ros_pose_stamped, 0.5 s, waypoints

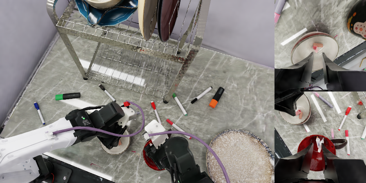R 216 -57 112, 33 61 -72, 87 -48 -1, 27. L 194 90 45, 10 -39 -92, -42 -85 32, 28. Camera 169 -9 760, 32 11 -94, 33 -94 0
right_pose: {position: {x: 0.2156, y: -0.0573, z: 0.1120}, orientation: {x: -0.799, y: -0.468, z: -0.323, w: 0.196}}
right_gripper: {position: 0.0272}
left_pose: {position: {x: 0.1939, y: 0.0900, z: 0.0452}, orientation: {x: 0.958, y: -0.201, z: 0.090, w: 0.184}}
left_gripper: {position: 0.0278}

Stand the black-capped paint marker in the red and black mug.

right_pose: {position: {x: 0.2464, y: -0.1050, z: 0.1640}, orientation: {x: -0.866, y: -0.356, z: -0.316, w: 0.152}}
right_gripper: {position: 0.0275}
left_pose: {position: {x: 0.1949, y: 0.0928, z: 0.1003}, orientation: {x: 0.957, y: -0.198, z: 0.098, w: 0.187}}
left_gripper: {position: 0.0281}
